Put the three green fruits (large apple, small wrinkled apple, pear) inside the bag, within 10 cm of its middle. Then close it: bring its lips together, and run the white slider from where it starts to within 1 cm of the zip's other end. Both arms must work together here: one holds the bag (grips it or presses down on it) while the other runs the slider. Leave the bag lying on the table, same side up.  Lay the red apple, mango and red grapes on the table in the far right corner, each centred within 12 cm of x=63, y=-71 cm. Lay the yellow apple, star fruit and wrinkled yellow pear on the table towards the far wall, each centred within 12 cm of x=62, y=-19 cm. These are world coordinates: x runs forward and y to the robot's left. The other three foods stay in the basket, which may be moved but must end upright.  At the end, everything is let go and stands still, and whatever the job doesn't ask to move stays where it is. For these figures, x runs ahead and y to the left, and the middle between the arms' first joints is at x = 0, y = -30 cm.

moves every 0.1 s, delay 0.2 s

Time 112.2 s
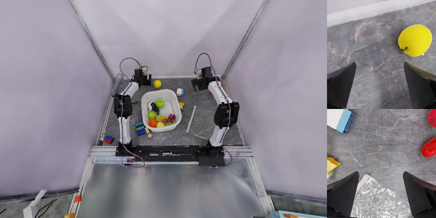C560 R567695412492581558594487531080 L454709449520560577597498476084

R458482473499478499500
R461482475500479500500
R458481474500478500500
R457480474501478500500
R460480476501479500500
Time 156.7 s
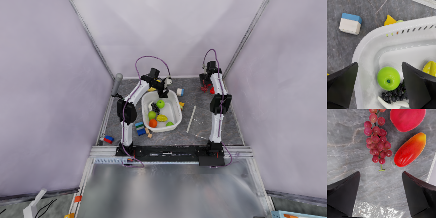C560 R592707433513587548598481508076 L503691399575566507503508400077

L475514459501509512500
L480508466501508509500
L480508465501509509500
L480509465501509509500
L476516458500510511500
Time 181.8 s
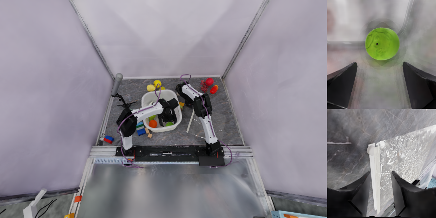C560 R562727386564577496573438471037 L504717343508600506598491520080

R503502499 L508519505
R504503498 L507520505
R504503498 L508518505
R504503498 L507515504
R504503499500501500500 L506515503
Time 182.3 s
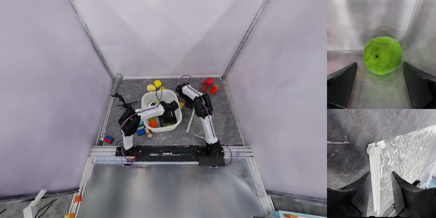C560 R562728385564577496573438472037 L505724343509599505598490520080

R504504500 L505515503
R505503499 L505513503
R506504499 L504510502
R507504499 L504507502
R507504500 L504505502
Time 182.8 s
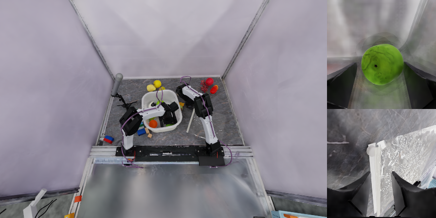C560 R563730384564577496573438472037 L505728344509599506598490520080

R507504499 L504505502
R507505500 L504505502
R506505500 L503505501
R505503501 L502503501
R505503501
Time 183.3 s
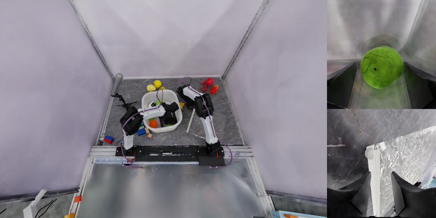C560 R564731383564577496573438472036 L506729344509599506598490520080

R505502501
R505502501
R505502501
R505502501
R504502500
R503502500
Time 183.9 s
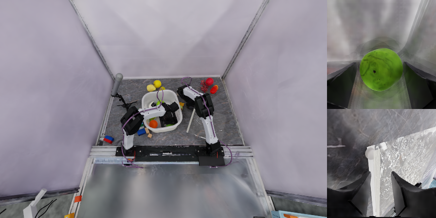C560 R565731383564577496573438472036 L506729345510599506597489520080

R501502500
R501502500
R501502500
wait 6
R501501500500500500464 L500500500500500500460
R501501500500500500464 L500499500500500500460
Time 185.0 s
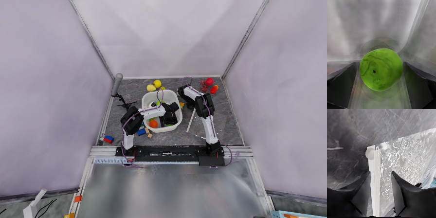C560 R565731383564577496573438471036 L506729344510599505597489520080

R501499500500500499477 L500500500501500500460
R500498500500500500490 L499500501501500500460
R503489498500500500490 L499500500501500500460
R507481497500500500490 L499499501501500500460
R509476496 L499484500
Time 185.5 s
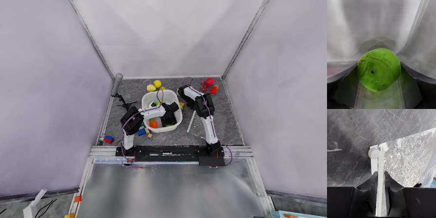C560 R566732383564577496573438471011 L507730344510599505597489520063

R509473495 L499468500
R507477495499499500491 L500467500
R504480494499496500493 L502455502
R503482494499494500494 L502449502
R502482495499490501495 L503445503504501497490
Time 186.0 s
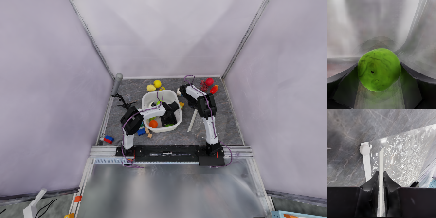C560 R568727383563577496573439470007 L506727344509599504597490520063

R500481498500488502495 L505445504505502495490
R497482500500484503496 L506447505508503493490
R495483502501482503497 L508450507510505492490
R493484504502480504498 L509451508512506491490
R491486506502480504498 L510452510513507491490
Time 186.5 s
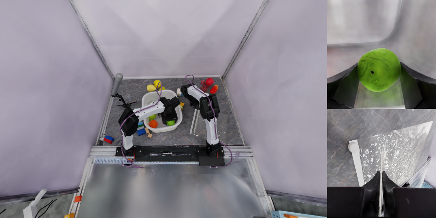C560 R571722380563578500576438479003 L508713346513599507597486520063

R488487507503480504499 L509455511513507491490
R488490507502484503499 L507463508511506493490
R488489506502481504500 L504471505509505495490
R488487505502478505500 L503477504507504496490
R487486503502475505500 L503480503506504497490
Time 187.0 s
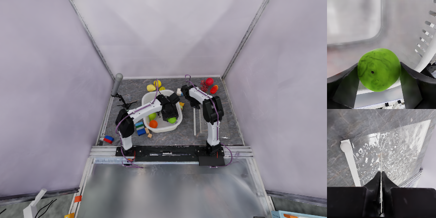C560 R570719380559580512580441494001 L511704348521597515596477515063

R485484505502474506500 L504480503506503497490
R483486507502474507500 L504480503506503497490
R483489507502475506500 L504480503506503496490
R483491506501475506500 L503481502506503497490
R482490506501475506500 L502486500504502498490
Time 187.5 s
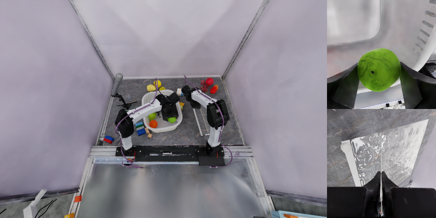C560 R570716380552581526581444514001 L511702349521596516596477514063

R481489507502474507500 L502493500
R481489507502474507500
R482491507502480506500 L499505499
R483493508502486505500 L499505499
R484496508502491505500 L499505499
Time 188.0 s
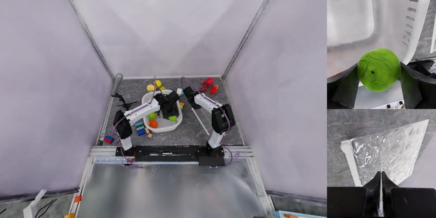C560 R569714379541584536577447534001 L512697350525595521596473510063

R486498505501494504500 L499505500
R486497504501495504500 L500505500
R488497503501496503500 L500505500
R492497503502498503500 L500505500
R496496503 L500505500
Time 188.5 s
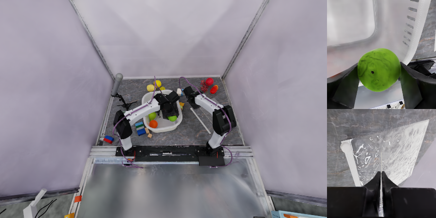C560 R566713380536585539575449541001 L511697350525595521596473510063

R499496503 L500505499
R500496502 L500504500
R501498501 L500504500
L500504499
L500503499
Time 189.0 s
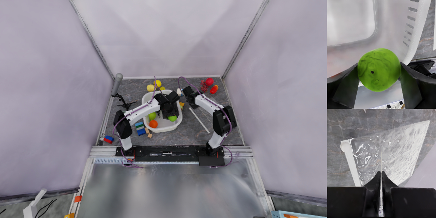C560 R564713380533585541576450542001 L512697350524595520596473510063

hold
hold
hold
hold
hold
hold
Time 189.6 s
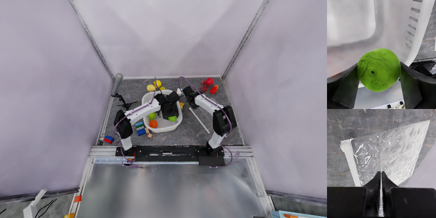C560 R564713380533585541576450542001 L511698349524595520596474511063

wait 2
L505481497505504494490
L510463493511507490490
L516449488517511486490
L519437485522514484490
L524441484524515485490
L528453484525515487490
L533473483524513492490
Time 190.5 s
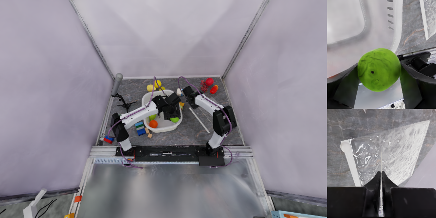C560 R564712381533585541576450542001 L516688344535590527593464498063

L537486483524512494490
L533491487522509496490
L532497489520507497490
L532503491519505498490
L534512488519505499490
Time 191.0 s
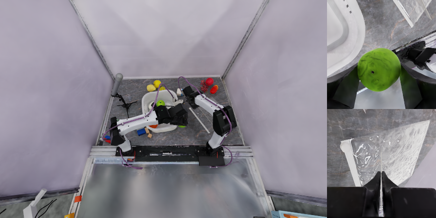C560 R564712381533585541576450542001 L528682332547579538588461472063

L526512493515503500490
L527512493516504499490
L529509495517504498490
L533512490519506498490
L539518490520509498490
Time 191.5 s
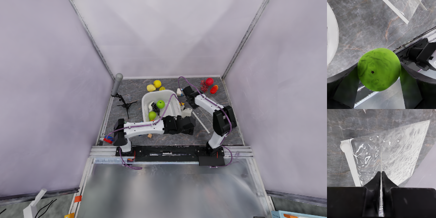C560 R564712381533585541576450542001 L537689324549574546586468459063

L541521495522510498490
L535513505519508497490
L534507520520508495490
L534502531520509494490
L532499536520509494490
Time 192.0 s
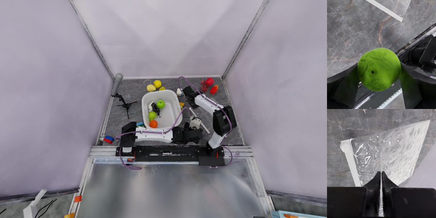C560 R564712381533585541576450541001 L548700318554566552580479444063

L530499543520508495490
L527498551520507495490
L525495554519507495490
L521493544515506495490
L521493535513506496490
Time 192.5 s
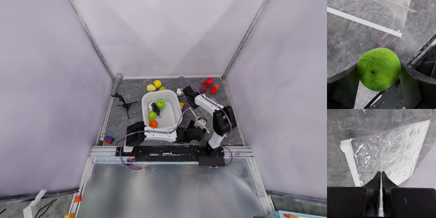C560 R564712381533585541576450541001 L557705328561554557572490432063

L520493528511505496490
L519494525509505496490
L518493525508504496490
L516489524507503495490
L516484522507502494490
